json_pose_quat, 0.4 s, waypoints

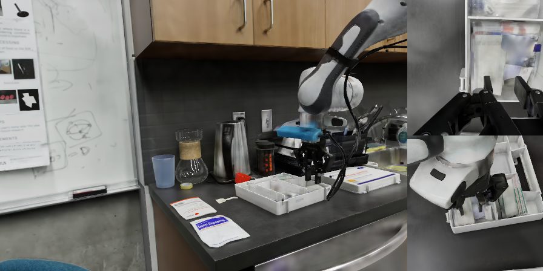R 486 23 59, 2 1 -100, 99 11 2, 34. Camera -125 646 317, 92 -38 -12, -39 -92 -6
{"arm": {"position": [0.486, 0.023, 0.059], "rotation": [0.006, 0.667, 0.745, 0.011], "gripper": 0.034}}

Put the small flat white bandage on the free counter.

{"arm": {"position": [0.470, 0.021, 0.064], "rotation": [-0.004, 0.670, 0.742, -0.001]}}
